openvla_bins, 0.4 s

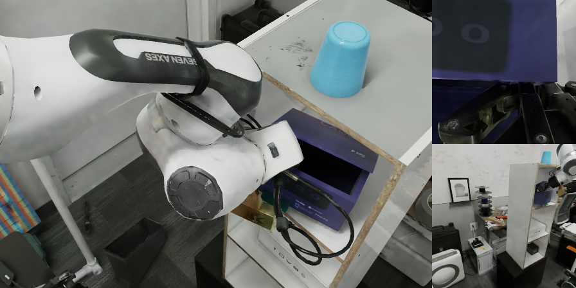R 114 -10 815, 41 -19 89, -87 -39 31, 6. Camera 745, 0 -62 -78

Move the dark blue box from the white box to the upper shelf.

131 129 135 128 128 128 0
